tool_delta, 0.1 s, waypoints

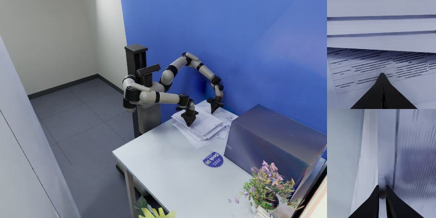R 167 863 1078, 0 100 0, 73 0 68, 8. L 366 905 1278, -31 90 -30, -67 1 74, 0. Base. Camera 933, 0 56 83, 100 0 0

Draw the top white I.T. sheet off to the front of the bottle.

R500500492500501500492 L500501499499499500500 B499500499
